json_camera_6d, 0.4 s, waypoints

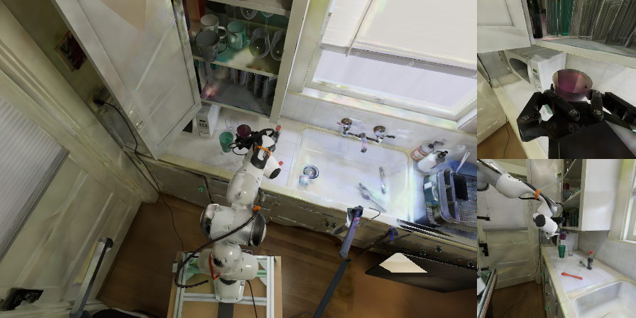R 25 -142 1408, -42 -61 67, 90 -37 23, 72. Camera 1493, 1 -45 -89
{"arm": {"position": [0.025, -0.142, 1.408], "rotation": [-0.107, -0.696, -0.710, 0.901, -0.370, 0.228], "gripper": 0.072}}

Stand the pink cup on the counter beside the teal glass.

{"arm": {"position": [0.036, -0.133, 1.606], "rotation": [-0.120, -0.679, -0.725, 0.905, -0.376, 0.202], "gripper": 0.032}}
